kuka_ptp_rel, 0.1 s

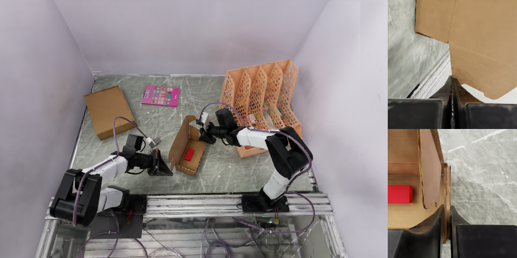R joints 31 99 47 9 -30 -24, 308 -35 46, 29 75 -59, 93 -36 0, 8. L joints -15 69 19 -11 57 -36, 124 106 74, 2 -89 -46, 6 -46 89, 0. Camera -183 45 949, 51 -5 -86, -2 -100 4

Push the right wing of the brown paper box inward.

R: GRIP(0.0)
L: PTP_REL {A1 -3.48, A2 -4.08, A3 -2.53, A4 2.85, A5 -5.90, A6 -6.32}
